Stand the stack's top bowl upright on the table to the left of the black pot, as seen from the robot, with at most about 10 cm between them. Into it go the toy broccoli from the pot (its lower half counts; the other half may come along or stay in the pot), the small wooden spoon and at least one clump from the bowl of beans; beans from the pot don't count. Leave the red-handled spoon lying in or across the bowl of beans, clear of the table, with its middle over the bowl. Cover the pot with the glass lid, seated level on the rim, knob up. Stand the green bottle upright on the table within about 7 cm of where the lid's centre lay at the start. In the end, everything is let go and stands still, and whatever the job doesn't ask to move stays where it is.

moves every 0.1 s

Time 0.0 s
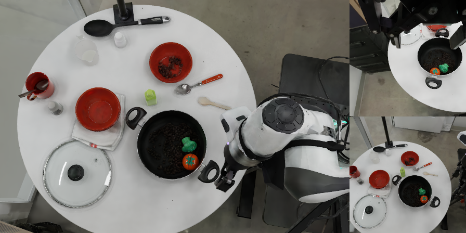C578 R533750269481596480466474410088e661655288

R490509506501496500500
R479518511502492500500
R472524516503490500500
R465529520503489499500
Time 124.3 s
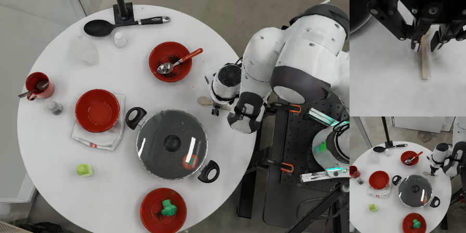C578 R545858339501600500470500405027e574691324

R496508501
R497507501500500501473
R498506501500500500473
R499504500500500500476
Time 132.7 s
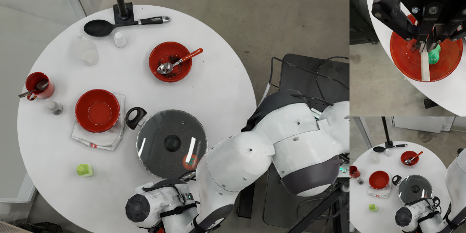C578 R497840236520597490456500410011e564696279

R496524495500503499490
R496516495
R496513495
R497511496
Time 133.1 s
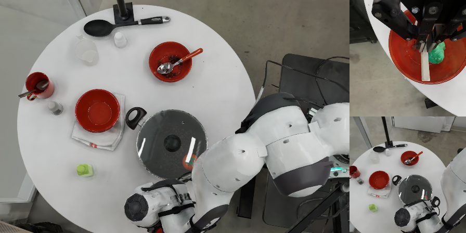C578 R497845236521597489456500410011e562700278

R498512496
R499512497
R499511497
R499511497
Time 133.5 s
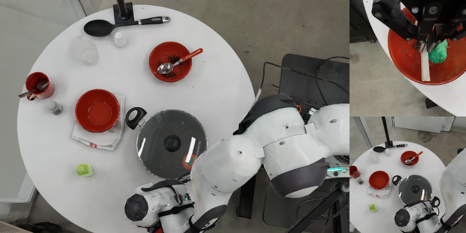C578 R497848236521597489455500410011e561702278

R498511497
R498508498
R498506498
R498504498501502501514
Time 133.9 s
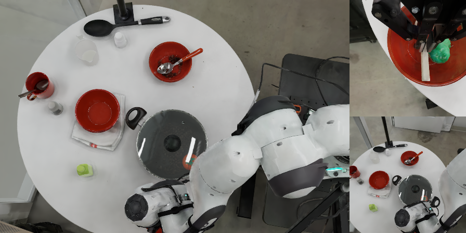C578 R497850236521597489455499411011e560704278

R499503498501502501513
R499502498501501501513
R500502498
R501502498
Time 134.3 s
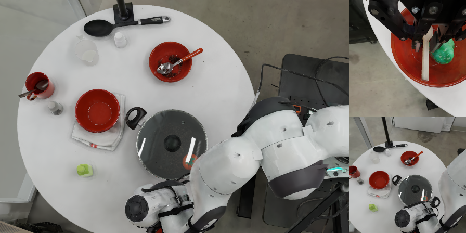C578 R496850235520597489455500411024e560704277

R501502499
hold
hold
hold
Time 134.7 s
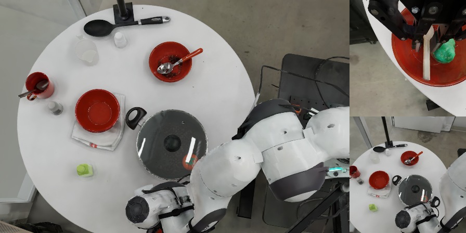C578 R496850235520597490455500411024e561703276

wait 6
R498485502
R495471503
R499448505500500500540
R506427507500500499540
R520413507500500498540
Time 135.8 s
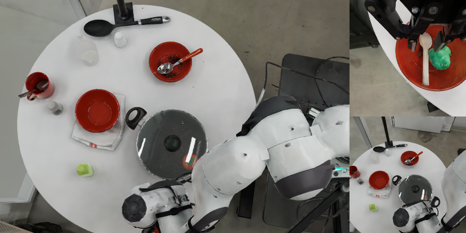C578 R493840236518598489454499411042e563698277

R524430506500500497540
R532430506501499497540
R534439506501499497532
R535441506500499497522
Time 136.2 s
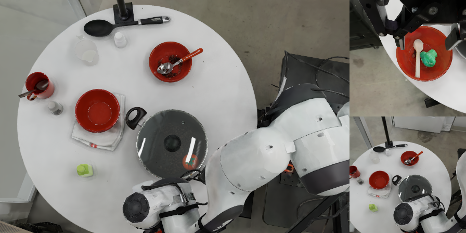C578 R497822237518598489454499411080e571685279

R529455505500499497513
R523469505
R518482504
R515490503
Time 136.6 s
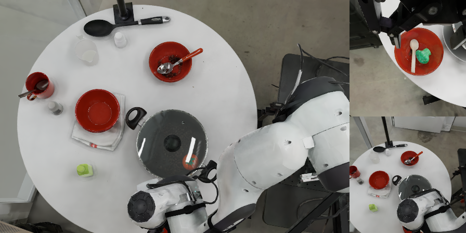C578 R500815237519598490454500411088e576678280

R513492502
R509491501
R505492501
R502494500
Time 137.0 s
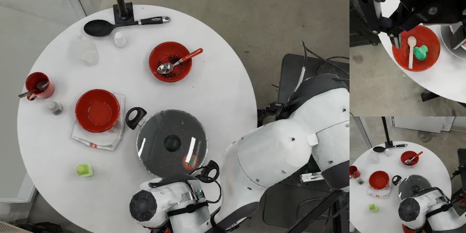C578 R503813238521597490454500411088e577677281

R501497500
hold
hold
R499502500
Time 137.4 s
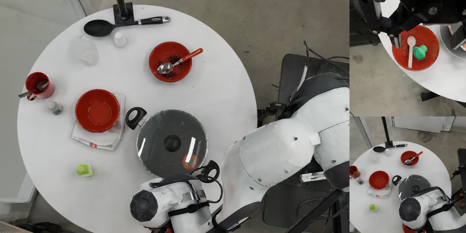C578 R504813238521597490454500411088e577676281

R498502500
R498502500
R498502499
R498502499
R498502499
R498502499
R498502499
R498501499
R498501499
R498501499
R498501499
R498501499
R497501499
R498500499
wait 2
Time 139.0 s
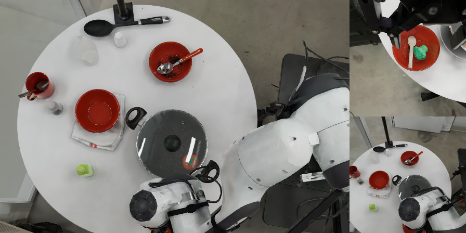C578 R503813238521597490454500411088e577676281

hold
hold
hold
hold
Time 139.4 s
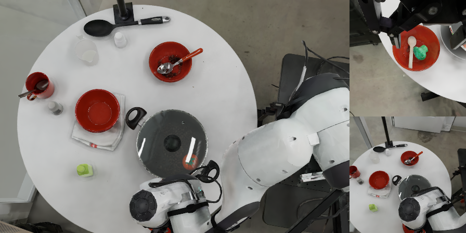C578 R503813238521597490454500411088e577676281

hold
hold
hold
hold
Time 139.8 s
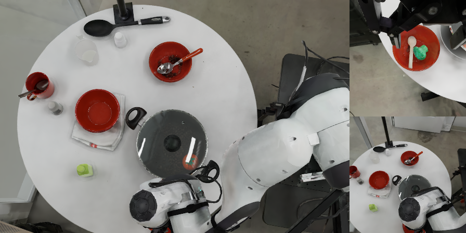C578 R503813238521597490454500411088e577676281

hold
hold
hold
hold
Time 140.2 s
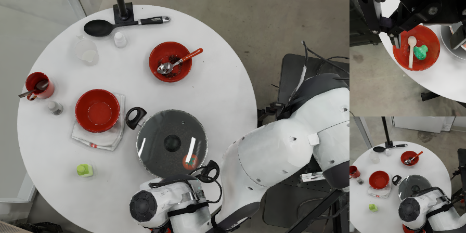C578 R503813238521597490454500411088e577676281

done
